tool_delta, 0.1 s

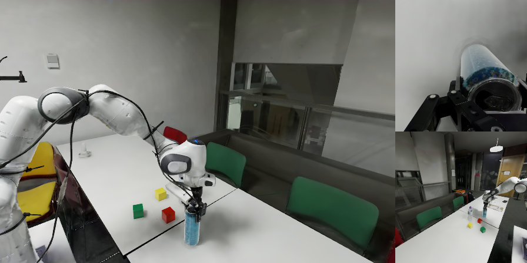R -5 619 718, -2 100 -3, -68 1 73, 66. Camera 751, 1 31 95, 100 -3 0

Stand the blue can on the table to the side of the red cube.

R494501501499496501499
